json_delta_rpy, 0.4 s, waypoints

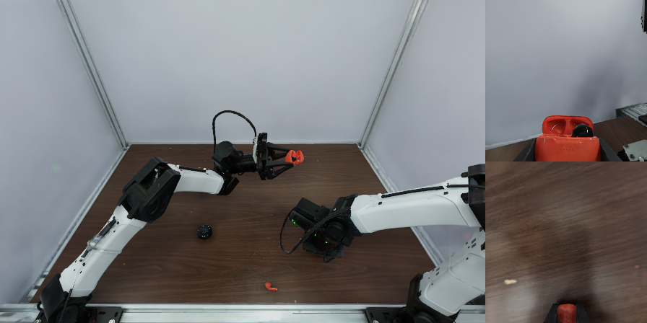R 194 -221 14, 33 -7 -94, -24 -97 -1, 15. L 359 -135 224, -17 -94 28, -97 12 -19, 50. Camera -173 -3 655, 77 1 -64, 0 -100 -1

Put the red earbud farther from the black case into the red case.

{"right": {"position": {"x": 0.5, "y": 3.2, "z": 18.3}, "rotation": {"roll": 3.0, "pitch": -2.1, "yaw": -1.0}, "grip": 0.10}, "left": {"position": {"x": 0.3, "y": -0.4, "z": -0.3}, "rotation": {"roll": -0.4, "pitch": -0.3, "yaw": 0.2}, "grip": 0.40}}
